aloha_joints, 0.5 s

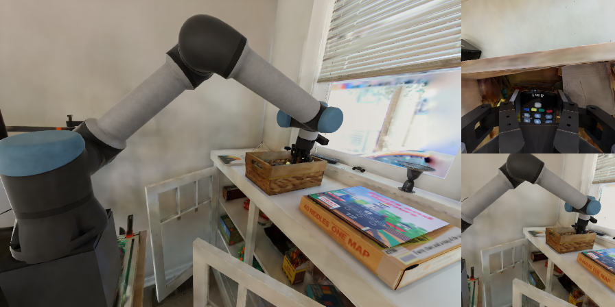R joints -187 -42 66 -119 -75 4, 814 94 64, 12 25 -96, -16 -95 -27, 45. Camera 213 -420 303, 40 87 -27, 91 -40 6
[-3.271, -0.732, 1.152, -2.078, -1.305, 0.064, 0.53]

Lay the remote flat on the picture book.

[-3.307, -0.812, 1.027, -1.840, -1.299, -0.061, 0.06]
